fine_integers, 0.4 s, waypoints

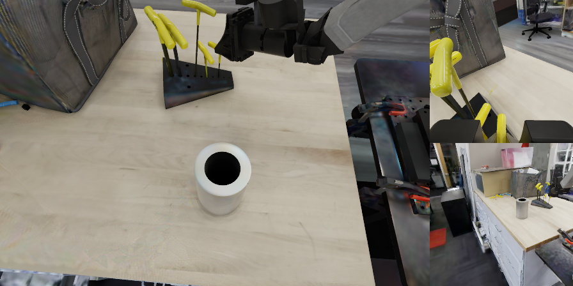R 501 -220 113, 77 -54 -35, -62 -75 -21, 10. Camera 483 277 574, 3 -46 -89, -100 -7 1
50095,-22029,11307,22089,-9881,16448,988

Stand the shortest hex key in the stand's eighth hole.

50278,-21913,11287,22136,-9930,16494,2318
